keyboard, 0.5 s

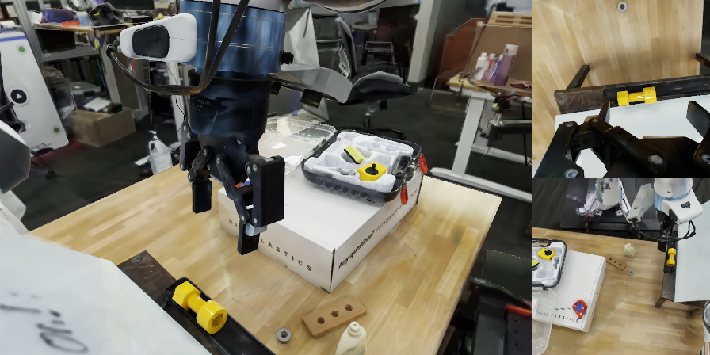R -54 231 292, -12 99 -11, 62 -1 -78, 85. Camera 538, -1 50 87, 100 3 0

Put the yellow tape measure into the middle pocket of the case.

> a6 f16 s6 q3
